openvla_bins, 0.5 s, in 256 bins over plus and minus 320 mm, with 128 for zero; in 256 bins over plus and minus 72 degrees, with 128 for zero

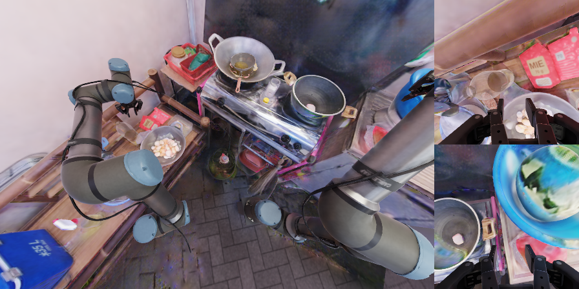R 644 -137 441, 18 14 97, 73 64 -23, 48. L -520 -187 833, -31 49 81, 74 -41 53, 38. Camera 984, 5 -39 -92

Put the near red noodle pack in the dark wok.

128 128 128 128 128 128 139 144 120 184 128 85 133 112
